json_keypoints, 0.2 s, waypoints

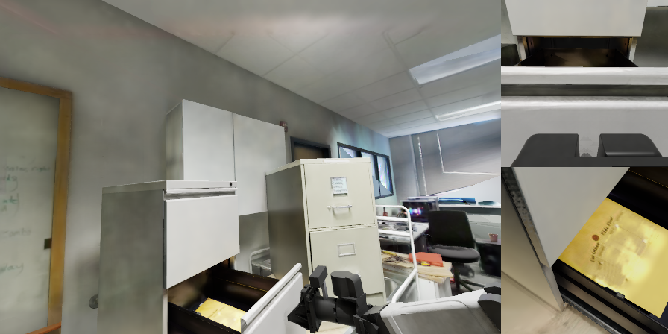R 395 17 243, 96 27 -11, 27 -96 0, 0. Camera -25 524 637, 75 -66 11, -66 -75 -5
{"arm": {"points": [280.0, -14.7, 256.9, 392.2, 26.9, 243.4, 397.5, 7.6, 243.4]}}

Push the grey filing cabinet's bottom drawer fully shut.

{"arm": {"points": [282.9, -10.5, 255.9, 395.2, 30.1, 240.1, 400.4, 10.8, 240.0]}}
